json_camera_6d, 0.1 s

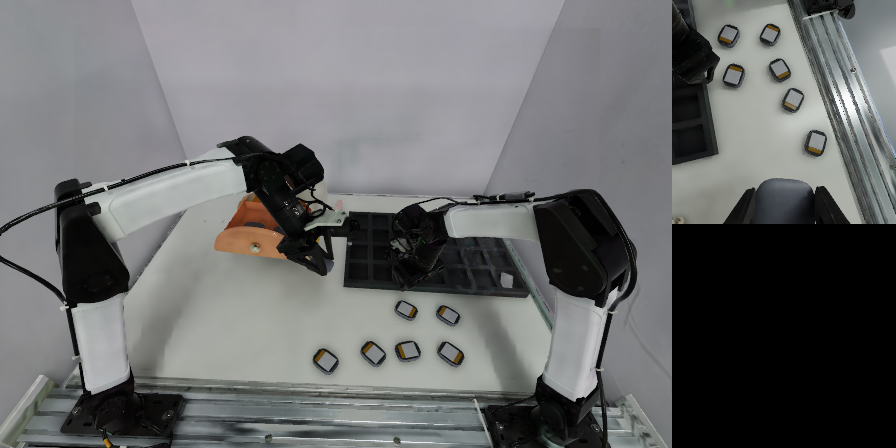R 205 155 787, -6 67 74, -85 35 -39, 66. L -22 75 579, 52 77 37, -31 57 -76, 40. Camera 672, 2 -75 -66
{"right": {"position": [0.205, 0.155, 0.787], "rotation": [0.524, 0.650, -0.550, -0.849, 0.355, -0.391], "gripper": 0.066}, "left": {"position": [-0.022, 0.075, 0.579], "rotation": [0.796, -0.278, -0.537, -0.315, 0.568, -0.760], "gripper": 0.040}}

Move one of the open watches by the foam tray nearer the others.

{"right": {"position": [0.191, 0.156, 0.765], "rotation": [0.641, 0.627, -0.442, -0.757, 0.420, -0.501], "gripper": 0.067}, "left": {"position": [-0.012, 0.113, 0.581], "rotation": [0.779, -0.236, -0.581, -0.359, 0.592, -0.722], "gripper": 0.035}}
